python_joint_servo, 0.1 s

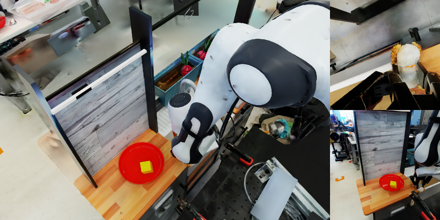R joints 0 49 -4 -124 -7 165 26, 468 -51 23, -14 -7 -99, 36 93 -12, 31. Camera 219 348 916, 43 -44 -79, -72 -70 0
arm.servo_j([-0.007, 0.854, -0.073, -2.158, -0.129, 2.876, 0.452])
arm.gripper.move(0.031)

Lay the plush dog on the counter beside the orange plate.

arm.servo_j([-0.003, 0.824, -0.074, -2.175, -0.135, 2.860, 0.444])
arm.gripper.move(0.000)
